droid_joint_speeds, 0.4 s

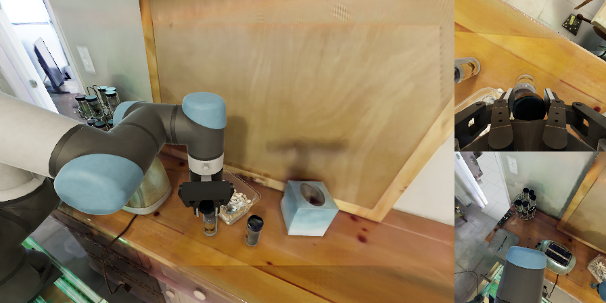R joints -247 -86 107 -112 -90 82, 320 -405 123, 0 0 -100, -52 85 0, 39. Camera 53 -570 533, 75 33 -57, 44 -90 5

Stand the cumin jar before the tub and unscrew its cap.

[0.07, -0.27, 0.30, -0.04, 0.00, 0.86, 1.00]
